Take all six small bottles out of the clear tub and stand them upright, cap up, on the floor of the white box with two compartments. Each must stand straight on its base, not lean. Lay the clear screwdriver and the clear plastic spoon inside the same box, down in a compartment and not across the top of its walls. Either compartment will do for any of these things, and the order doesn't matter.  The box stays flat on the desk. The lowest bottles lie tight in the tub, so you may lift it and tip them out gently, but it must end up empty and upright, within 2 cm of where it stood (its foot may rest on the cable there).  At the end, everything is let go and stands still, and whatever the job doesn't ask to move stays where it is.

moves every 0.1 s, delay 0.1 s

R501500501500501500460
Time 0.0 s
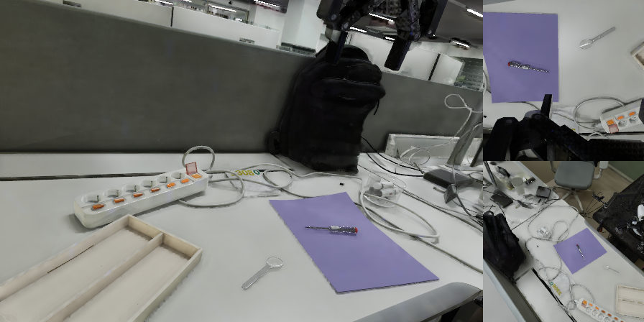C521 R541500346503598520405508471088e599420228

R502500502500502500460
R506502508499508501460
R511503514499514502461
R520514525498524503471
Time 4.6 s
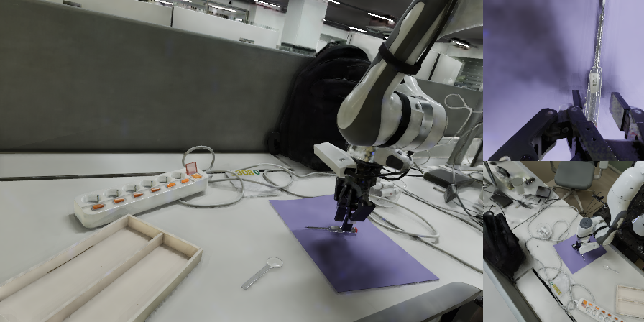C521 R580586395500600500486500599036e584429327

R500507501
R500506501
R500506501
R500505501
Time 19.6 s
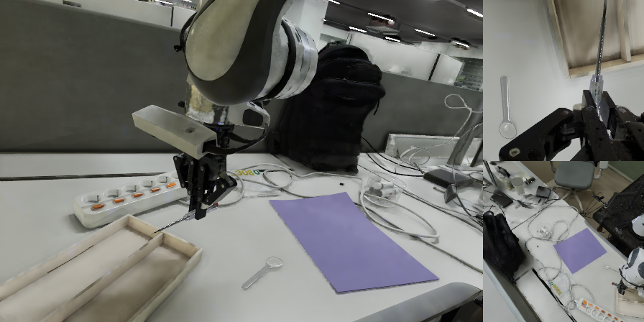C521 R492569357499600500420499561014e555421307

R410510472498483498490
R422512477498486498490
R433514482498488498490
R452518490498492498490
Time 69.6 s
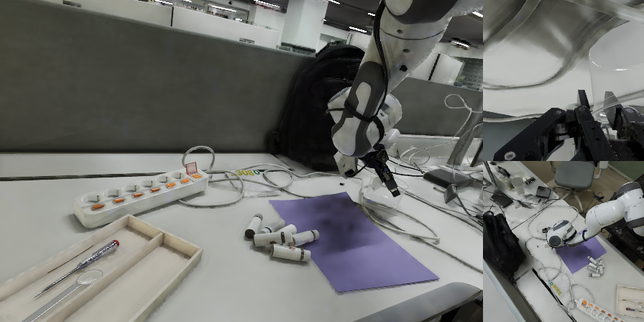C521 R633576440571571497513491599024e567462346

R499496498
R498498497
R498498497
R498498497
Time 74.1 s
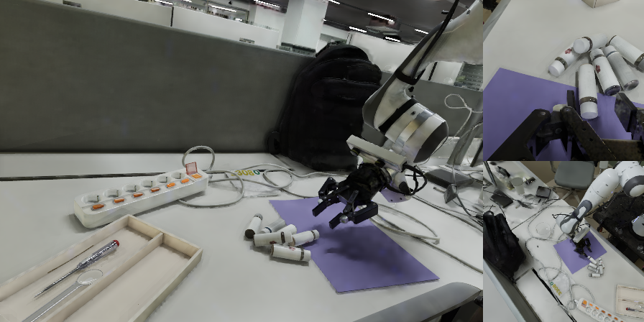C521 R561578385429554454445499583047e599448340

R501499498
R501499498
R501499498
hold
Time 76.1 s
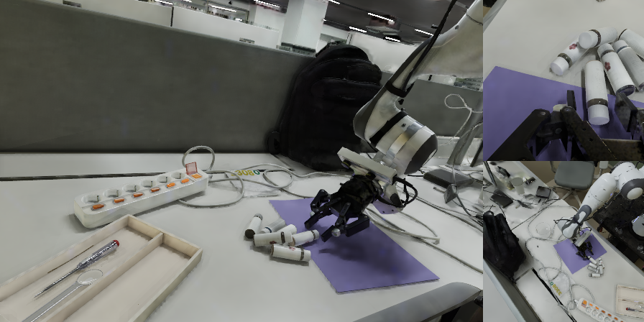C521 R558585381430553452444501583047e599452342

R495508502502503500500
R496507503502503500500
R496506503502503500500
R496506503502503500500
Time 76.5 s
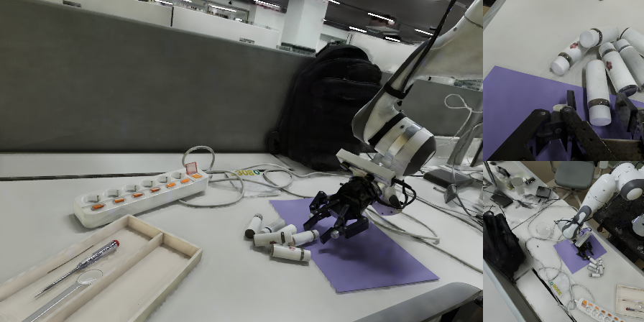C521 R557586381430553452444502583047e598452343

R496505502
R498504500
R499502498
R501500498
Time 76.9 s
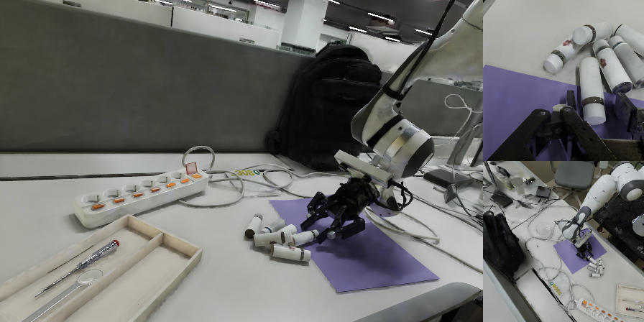C521 R556587382429553454446501584047e598453343

R502499498
R502499499
R502498499
R501498499
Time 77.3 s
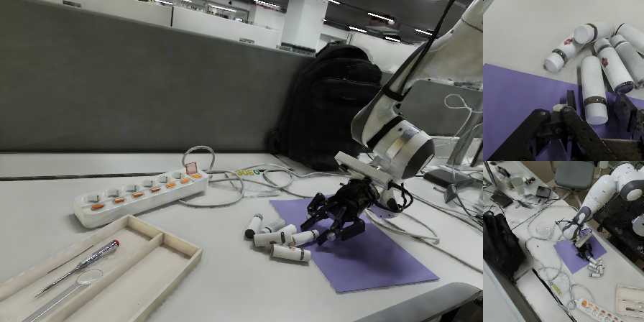C521 R556587382429553454446500584047e598453343

R500498500
R500498500
R500498500
R500498500
R500498500
R500498500500500500460
R500498499500500500460
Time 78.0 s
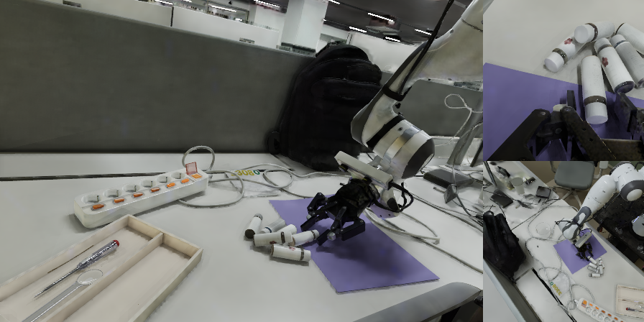C521 R556587382429554454446500584045e598453343

R500499499500500500460
R500499499500500500467
R500500499500500500477
R500500500500500500479
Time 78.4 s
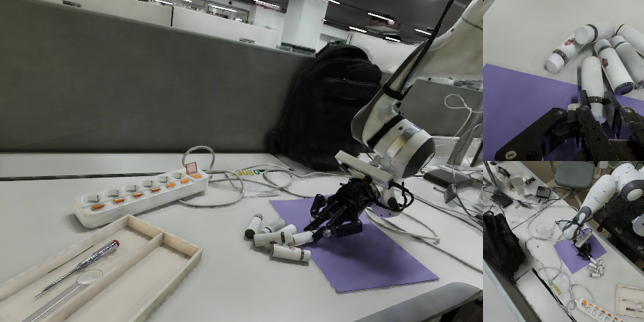C521 R557587382429554454446500584022e598452343

R500500500500500500479
R500500500500500500479
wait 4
R500496500
R500493500
R500476500
R500461500
R497443497501498501490
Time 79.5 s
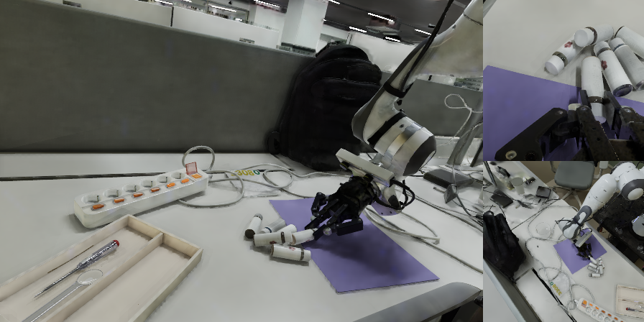C521 R557585382429554455446499584022e597450342

R495430494502497502490
R488435487508492504490
R480446480513488506490
R468466468522479510490
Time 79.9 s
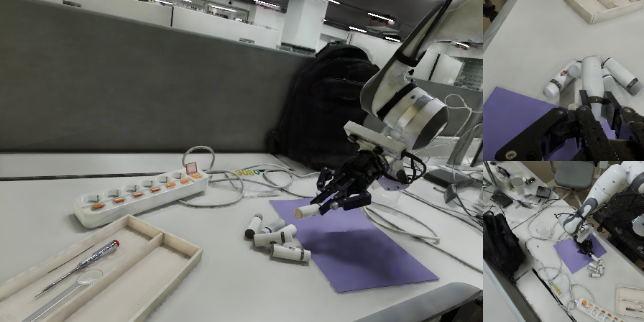C521 R555568382430555455442493581022e595439335

R459482460529473513490
R453495456535468516490
R450500455538465517490
R449500455540462518490
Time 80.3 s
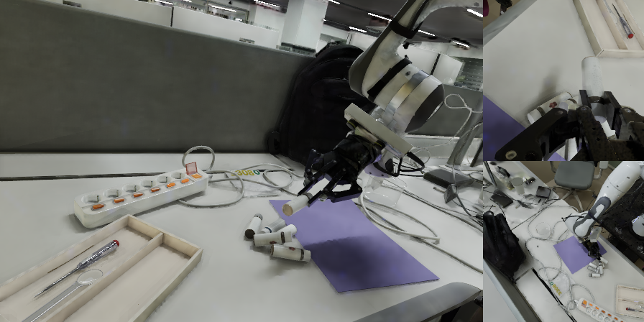C521 R543562372434559453426462556022e590429327

R450499456540461518490
R451497457540459519490
R451496459539458519490
R451496460538458519490
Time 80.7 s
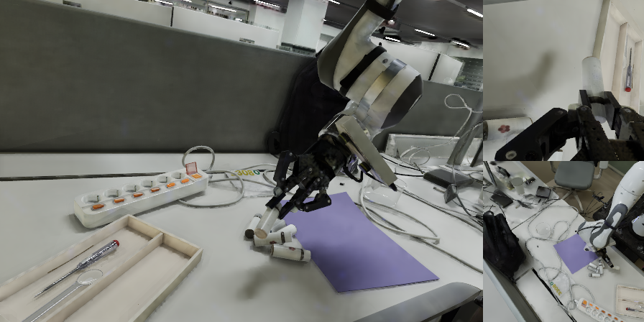C521 R526563357441565452425434503022e584423320

R451496461538457519490
R450496462537456520490
R450495463536455520490
R449495464534454520490
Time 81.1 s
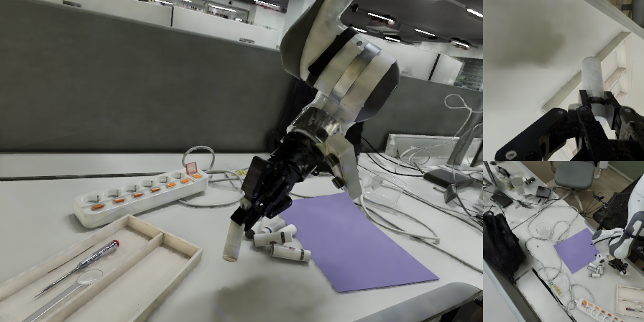C521 R513563345448570452446429454022e578420314

R447495464533453520490
R446495465532452521490
R444495465531451521490
R443494465530451522490
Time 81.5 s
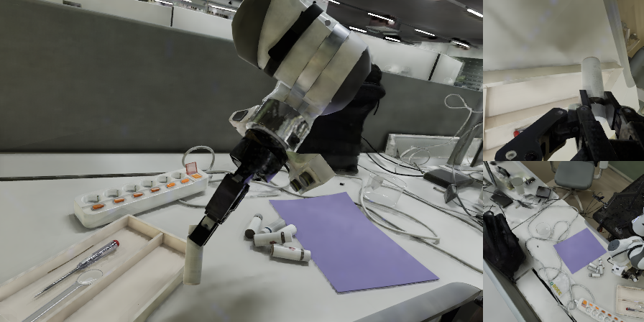C521 R496563330457577453499447415022e571418309

R442494466528450522490
R442495467526451521490
R443496469524452520490
R447498475519458518490
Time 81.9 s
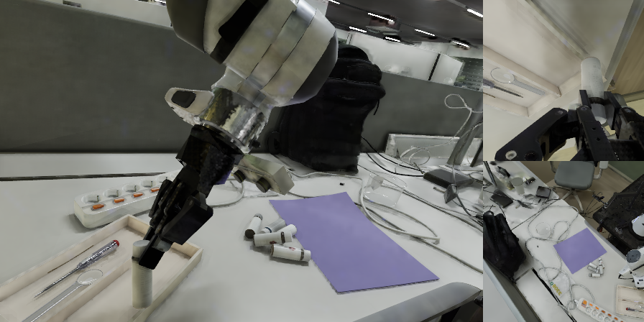C521 R482562317465582455550476417022e565417306

R450499481515464516490
R458502491509474513490
R465504497505482511490
R471505503502490508490
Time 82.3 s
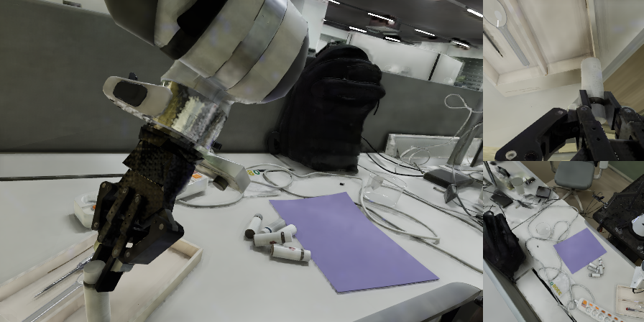C521 R474563308471586457578495437022e561419307

R476505506501494506490
R478503507500497505490
R479501508500498505490
R479499508500498504490
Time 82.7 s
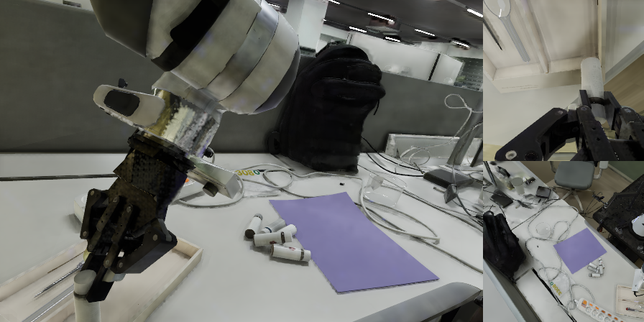C521 R472566307471585457581498442022e560421310

R480497508500498504490
R480496508500498504490
R480496508500498504490
R480496508500498504490
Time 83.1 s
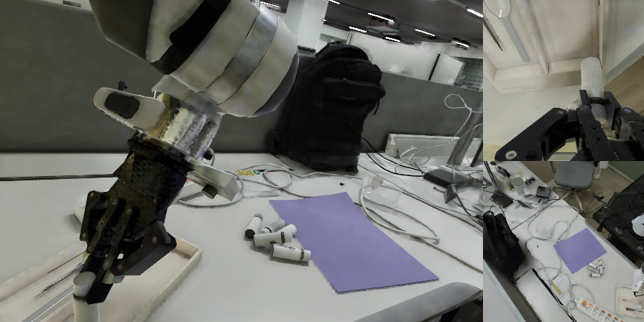C521 R472566308471585457581498442022e560422311

R483497506500499503490
R488499503
R494500501
R498500500
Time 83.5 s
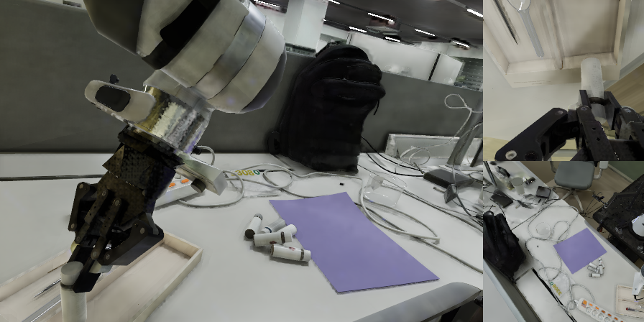C521 R468565310469584456582501443022e559423313

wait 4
R502499500
R502499499
R502499499
R502499499
R502499500
R502499500
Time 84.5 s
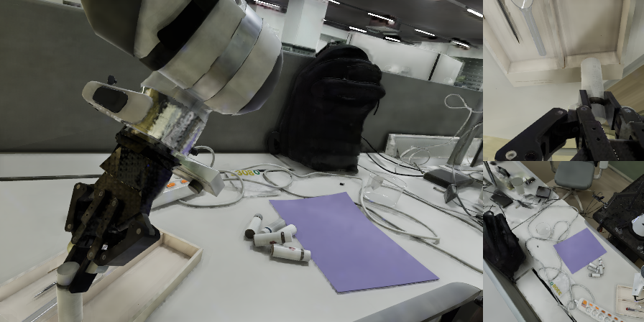C521 R467566310468584456582501443022e559424314

R502500500
R501503499
R501507498
R500513497
R500519496
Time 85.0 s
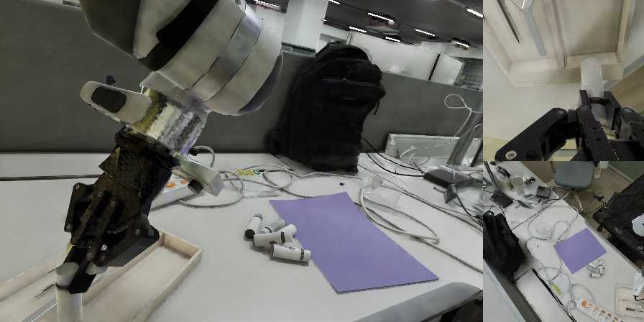C521 R467566309469584457582501443022e559424314

R498523496
R497526495
R496525496
R496523497499500500490
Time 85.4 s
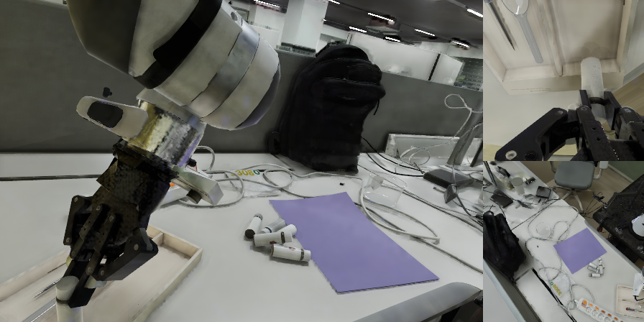C521 R467569308469585458582501443022e557425315

R495517498
R494512499
R493508500
R493506502
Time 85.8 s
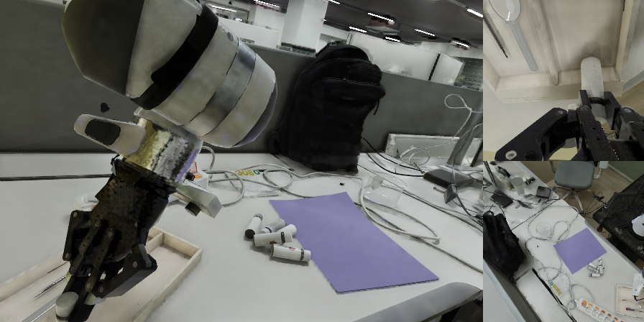C521 R468574307470586458582501443022e555428318

R494506502
R494506502
R495506501498500501519
R496505500498500501519
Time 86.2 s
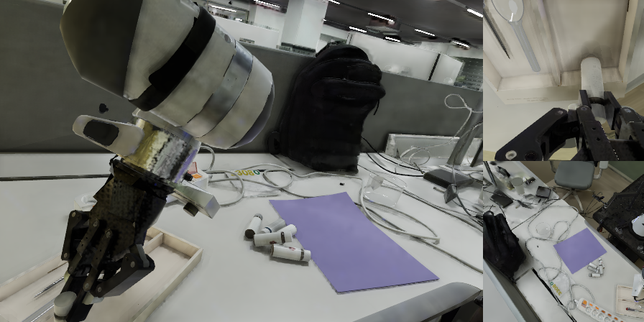C521 R467574308470586458582501443022e555429319

R498503500498500501519
R499501500499499501511
hold
R502498500
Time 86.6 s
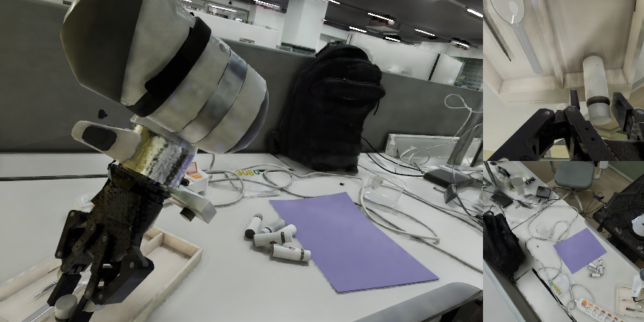C521 R466576308469585457582500442041e554431321

R502498500
R502498500
R502498500
R502498500
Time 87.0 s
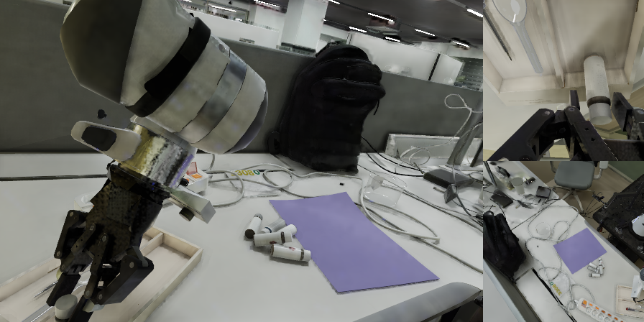C521 R465576308469585457582501443041e554431321

R502498500
R502498500
R503495501
R504492502
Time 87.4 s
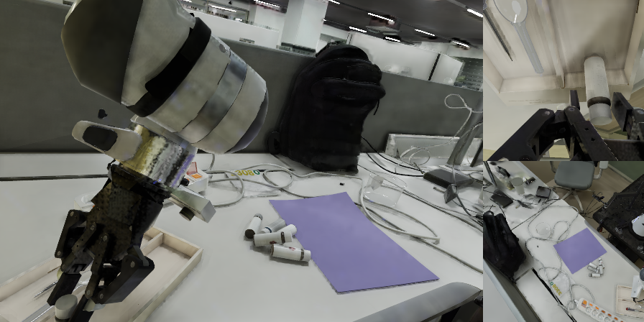C521 R466576308469585457582501443041e554431321

R507480506
R511468510
R514463512500501499506
R518464513501502498506
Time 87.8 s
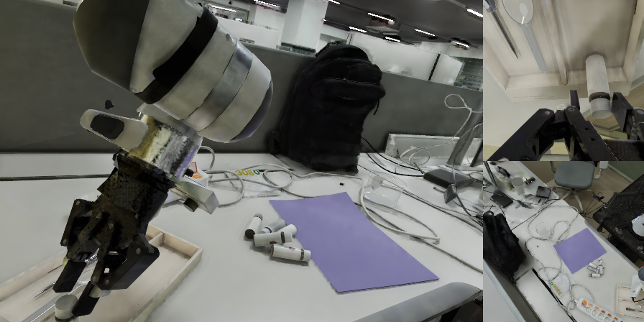C521 R466572311468584456582502443042e557429319

R527474515502507496500
R534484517502511495500
R549492526502519492500
R560495535502525490500
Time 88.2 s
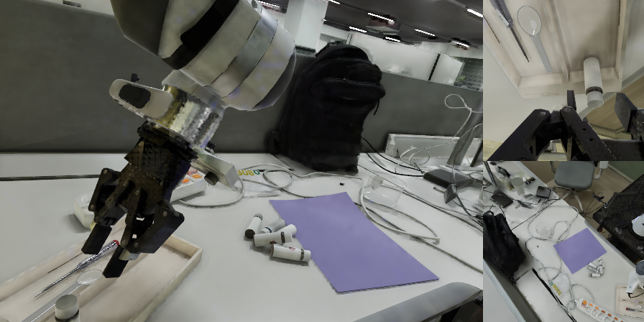C521 R472565318467585460579501438047e562422313

R572496546504531488500
R579496554505535487500
R583496558506538486500
R584496560507539486500
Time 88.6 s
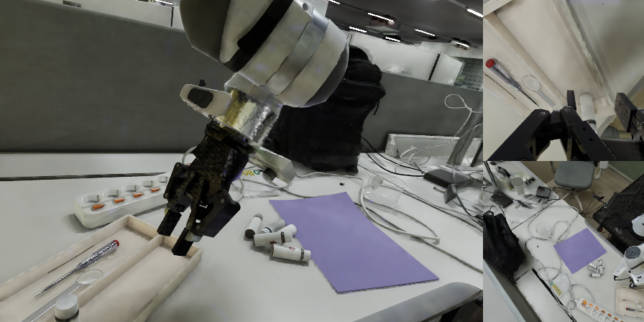C521 R492565333466589471558496419047e568417307

R584496560507539486500
R582496559507539486500
R578498555506537487500
R573501552506535488500
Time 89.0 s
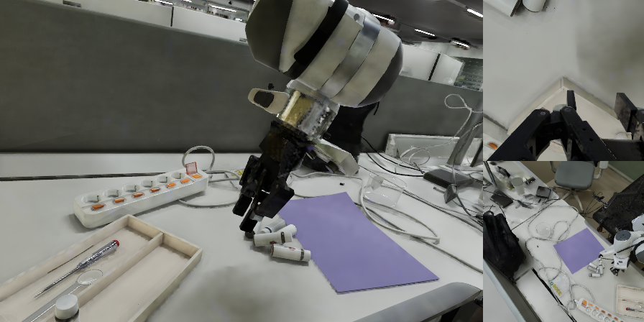C521 R516565354470595489523496403047e572413301

R559507541504529490500
R547512532503524492500
R529515520502516494500
R516518511502511496500
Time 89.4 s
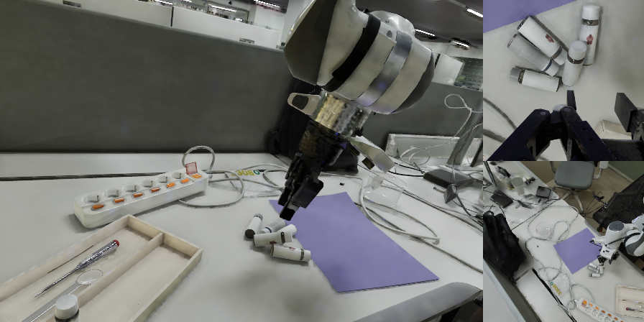C521 R535566367478597500495499400047e575413302

R504516505501507498500
R499513501501504499500
R497509501501503499500
R497506502
